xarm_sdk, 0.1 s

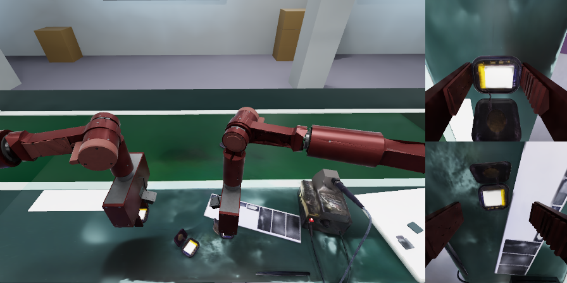R 570 -43 65, 0 -1 -100, 99 -14 0, 69. L 565 205 101, 0 0 -100, -100 -2 0, 49. Base. Camera 255 0 612, 78 1 -63, 1 -100 0
right.set_servo_cartesian([569.9, -43.1, 65.3, 179.9, 0.4, 81.8])
right.set_gripper_position(637)
left.set_servo_cartesian([565.3, 204.9, 100.6, -180.0, 0.0, -88.9])
left.set_gripper_position(451)
base.move(0.0, 0.0, 0.0)

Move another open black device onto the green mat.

right.set_servo_cartesian([569.8, -43.2, 65.1, 180.0, 0.4, 81.8])
right.set_gripper_position(639)
left.set_servo_cartesian([564.6, 204.7, 100.6, -180.0, 0.0, -89.1])
left.set_gripper_position(57)
base.move(0.1, -0.2, 0.0)
